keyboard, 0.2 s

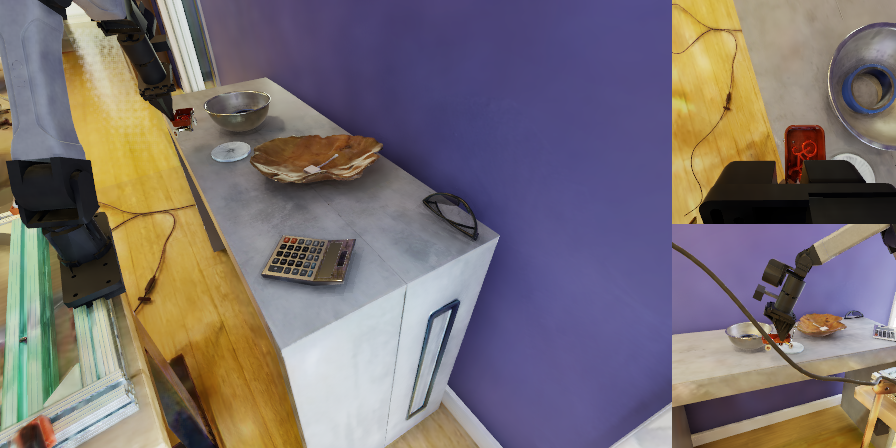R -434 330 845, -5 90 42, 97 -6 23, 2. Camera 433, -2 64 77, 100 4 0

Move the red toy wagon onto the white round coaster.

> d18 f1 s16 e2 x2
